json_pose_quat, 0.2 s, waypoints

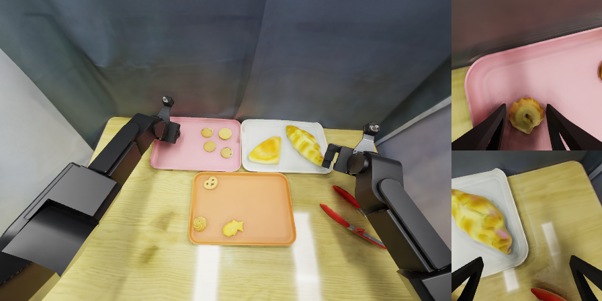R 487 -334 96, 55 -19 -81, -32 -95 0, 99. L 634 205 21, 48 -17 -86, -31 -95 1, 46. Base. Camera 215 25 615, 50 -2 -86, 0 -100 2
{"right": {"position": [0.487, -0.334, 0.096], "rotation": [0.049, 0.939, -0.155, 0.302], "gripper": 0.099}, "left": {"position": [0.634, 0.205, 0.021], "rotation": [0.045, 0.953, -0.152, 0.258], "gripper": 0.046}, "base": [0.000, 0.000, 0.000]}

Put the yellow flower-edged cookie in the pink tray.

{"right": {"position": [0.487, -0.335, 0.095], "rotation": [0.047, 0.940, -0.157, 0.299], "gripper": 0.100}, "left": {"position": [0.632, 0.205, 0.019], "rotation": [0.045, 0.954, -0.149, 0.257], "gripper": 0.057}}
